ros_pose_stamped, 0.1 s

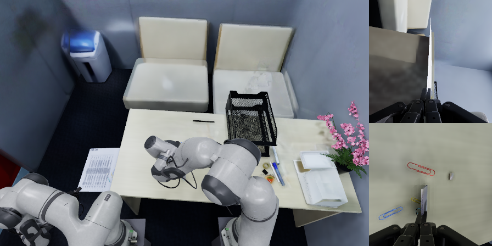R 324 -12 58, -3 -42 -91, -6 -91 42, 3. L 258 586 -52, 76 -64 12, 2 21 98, 2. Camera -143 -1 1271, 54 -3 -84, -2 -100 2
right_pose: {position: {x: 0.3244, y: -0.0120, z: 0.0584}, orientation: {x: 0.976, y: -0.033, z: -0.007, w: 0.214}}
right_gripper: {position: 0.0027}
left_pose: {position: {x: 0.2583, y: 0.5857, z: -0.0523}, orientation: {x: 0.574, y: 0.332, z: 0.258, w: 0.702}}
left_gripper: {position: 0.0019}

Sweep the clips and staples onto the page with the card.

right_pose: {position: {x: 0.3248, y: 0.0143, z: 0.0574}, orientation: {x: 0.977, y: -0.025, z: -0.005, w: 0.214}}
right_gripper: {position: 0.0000}
left_pose: {position: {x: 0.2580, y: 0.5831, z: -0.0513}, orientation: {x: 0.574, y: 0.330, z: 0.256, w: 0.704}}
left_gripper: {position: 0.0001}
